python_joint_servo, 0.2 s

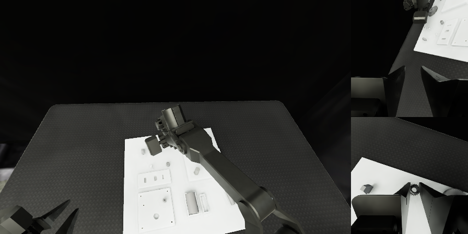R joints 26 140 119 -30 0 0, 561 22 62, 57 28 -78, 44 -90 0, 13. L joints 11 48 32 -13 21 70, 303 247 187, 87 -20 -45, -49 -42 -76, 27. Camera 232 25 602, 61 -6 -79, -7 -100 3
right.servo_j([0.449, 2.439, 2.084, -0.531, -0.004, 0.002])
right.gripper.move(0.013)
left.servo_j([0.198, 0.836, 0.564, -0.229, 0.374, 1.220])
left.gripper.move(0.027)

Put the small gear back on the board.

right.servo_j([0.395, 2.346, 1.872, -0.418, -0.006, 0.005])
right.gripper.move(0.010)
left.gripper.move(0.026)
